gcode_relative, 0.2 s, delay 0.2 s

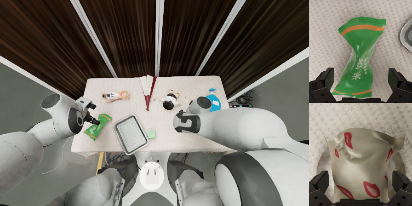R 393 -254 40, 0 -1 -100, -54 -84 1, 85. L 352 374 133, 1 0 -100, -40 -91 0, 74. Camera 182 -19 861, 38 0 -92, 2 -100 1

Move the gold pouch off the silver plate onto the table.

T1 G91 G1 X0.0 Y0.0 Z0.0 A0.3 B0.2 C0.0 S45.0
T2 G91 G1 X0.0 Y0.0 Z0.0 A0.0 B0.0 C0.0 S74.2
